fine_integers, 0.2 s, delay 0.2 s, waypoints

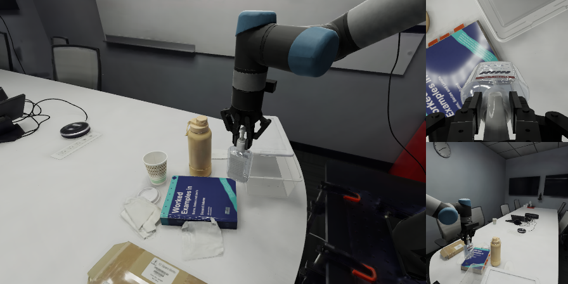R 455 -75 280, 0 0 -100, -99 14 0, 25. Camera 351 392 597, 31 -77 -56, -92 -39 2
45475,-7543,28049,20607,-23692,-80,2480

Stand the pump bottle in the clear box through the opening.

39425,-17624,28307,24907,-19179,-22,31
